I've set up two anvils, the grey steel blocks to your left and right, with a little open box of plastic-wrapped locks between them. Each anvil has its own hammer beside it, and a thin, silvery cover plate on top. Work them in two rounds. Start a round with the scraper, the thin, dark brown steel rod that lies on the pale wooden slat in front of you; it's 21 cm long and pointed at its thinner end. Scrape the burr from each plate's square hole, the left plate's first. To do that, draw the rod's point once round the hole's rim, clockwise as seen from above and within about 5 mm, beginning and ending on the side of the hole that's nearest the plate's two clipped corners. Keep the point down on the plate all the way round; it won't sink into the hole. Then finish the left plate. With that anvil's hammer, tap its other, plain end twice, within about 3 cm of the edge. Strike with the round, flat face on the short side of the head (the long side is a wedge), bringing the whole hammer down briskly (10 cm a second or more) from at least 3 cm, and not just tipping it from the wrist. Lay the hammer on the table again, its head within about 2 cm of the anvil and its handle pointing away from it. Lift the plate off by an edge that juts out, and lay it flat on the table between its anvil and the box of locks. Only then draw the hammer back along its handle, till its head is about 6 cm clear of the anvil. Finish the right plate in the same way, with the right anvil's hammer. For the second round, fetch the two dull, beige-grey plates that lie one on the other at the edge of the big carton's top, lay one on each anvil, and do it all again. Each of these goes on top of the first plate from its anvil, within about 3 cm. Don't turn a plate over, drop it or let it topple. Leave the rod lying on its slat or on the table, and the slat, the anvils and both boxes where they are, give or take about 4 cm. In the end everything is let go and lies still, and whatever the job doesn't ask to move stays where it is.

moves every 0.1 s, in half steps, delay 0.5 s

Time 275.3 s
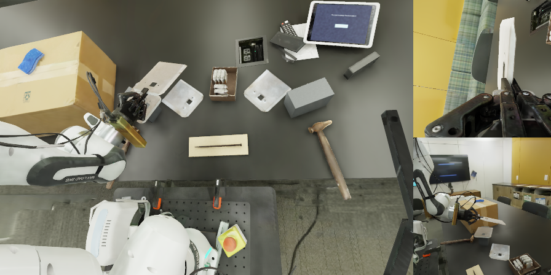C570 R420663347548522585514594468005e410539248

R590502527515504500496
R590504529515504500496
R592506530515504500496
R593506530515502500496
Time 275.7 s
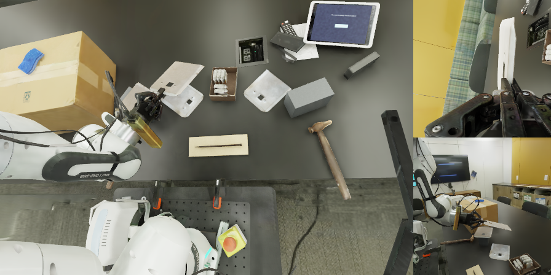C570 R434664346551521583514594468005e412540251

R592506530515502500496
R593506530515504500496
R593506530515504500496e500534549
R593506532515504498496e501536552
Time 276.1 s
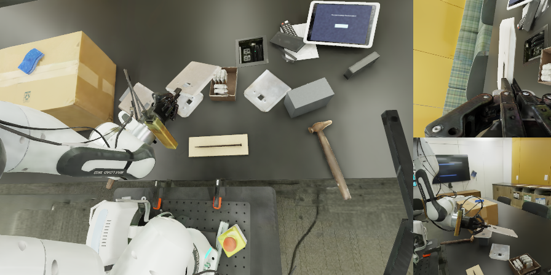C570 R449667346555520581514594468005e413541254

R597506533515504498496
R596504535517504498496
R594504536517504498496
R595504541519504499496
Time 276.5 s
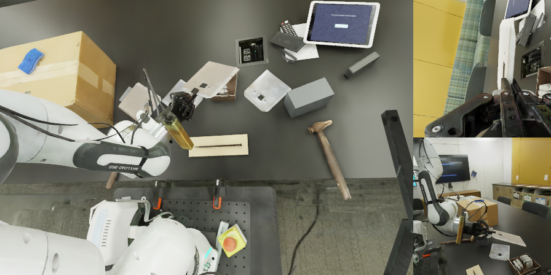C570 R461669345558519579513594468005e414543258

R596504543519504499496
R596506543519506497496
R598508544519506497496
R600510546519506497496
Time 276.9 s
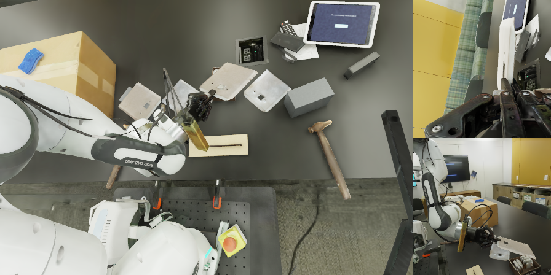C570 R476672344563518576511594468005e416546264

R600510546517506496496
R600514546519508497496
R602516547519508497496
R600520546519510499496e523572562
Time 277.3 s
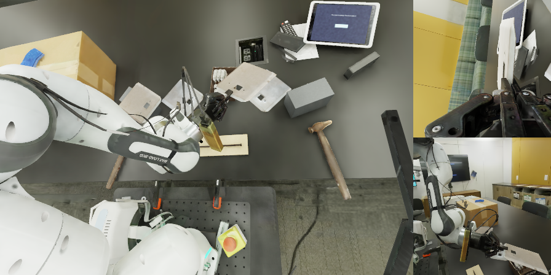C570 R490674343568516571508595471005e418551270

R602526545521512499496e527576563
R603530543521516499496
R591532540521514499496
R588542537520518501496
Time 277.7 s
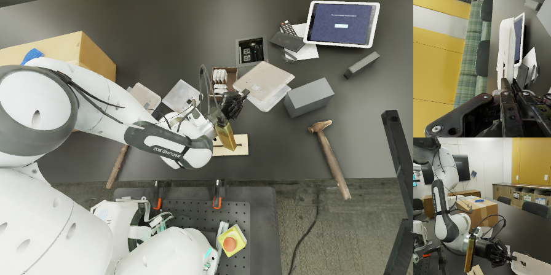C570 R505677344574512566507596474005e421557278

R586550534522522502496
R563540535520516501496
R561550534520520503495
R562560530521526505496
